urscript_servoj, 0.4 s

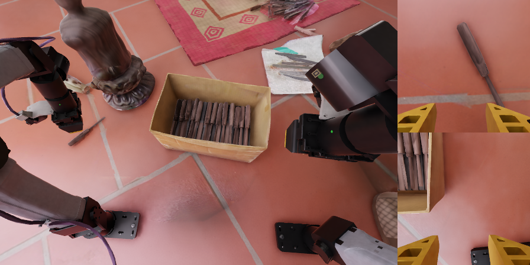R joints 36 72 81 -88 12 41, 194 -199 241, 29 -4 -96, -11 -99 1, 38. L joints 18 107 83 -72 -16 -100, 289 444 98, -18 22 -96, 88 48 -6, 41. Camera 57 1 559, 42 6 -90, 6 -100 -4
servoj([0.6278, 1.2494, 1.4178, -1.5286, 0.2035, 0.7135]) # right
rq_move(150) # right
servoj([0.3195, 1.8631, 1.4479, -1.2594, -0.2773, -1.7510]) # left
rq_move(143) # left

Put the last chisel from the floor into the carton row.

rq_move(147) # right
servoj([0.3822, 1.9229, 1.5109, -1.2415, -0.2682, -1.8470]) # left
rq_move(140) # left
